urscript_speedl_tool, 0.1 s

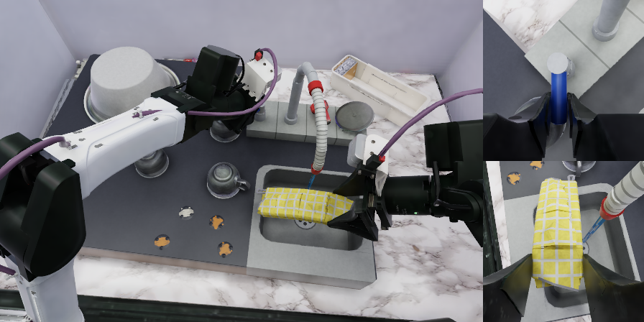R 165 500 214, -82 52 24, 28 1 96, 57. L 11 547 461, 56 60 57, 63 13 -76, 17. Camera 695, 0 85 52, 100 0 0

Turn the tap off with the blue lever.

speedl(in_tool([-0.002, 0.001, -0.004, 0.02, -0.03, 0.00]), a=5) # right
rq_move(207) # right
speedl(in_tool([-0.004, -0.003, 0.002, 0.02, -0.04, -0.01]), a=5) # left
rq_move(255) # left
